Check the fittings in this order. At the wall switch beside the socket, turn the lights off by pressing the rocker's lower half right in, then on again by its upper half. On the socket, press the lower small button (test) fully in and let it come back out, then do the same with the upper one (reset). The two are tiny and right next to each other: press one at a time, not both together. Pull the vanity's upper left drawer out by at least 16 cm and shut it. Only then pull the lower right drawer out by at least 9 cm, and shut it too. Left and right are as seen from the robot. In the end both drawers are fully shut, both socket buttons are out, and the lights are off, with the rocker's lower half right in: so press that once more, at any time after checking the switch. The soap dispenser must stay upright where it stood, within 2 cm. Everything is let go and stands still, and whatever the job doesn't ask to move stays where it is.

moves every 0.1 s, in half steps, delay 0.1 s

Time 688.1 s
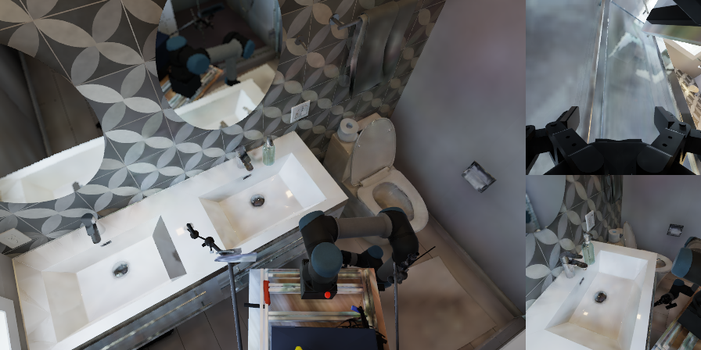C557 R577953412406466508527415454085

done
